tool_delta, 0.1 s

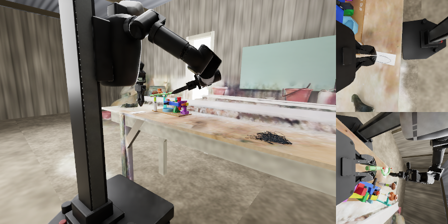R 40 84 1216, -87 39 32, 33 -3 94, 16. L -221 195 1378, 0 100 0, -74 0 67, 1. Camera 258, 0 18 98, 100 0 0

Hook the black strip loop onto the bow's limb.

R513498543500501500484 L500500500500500500499
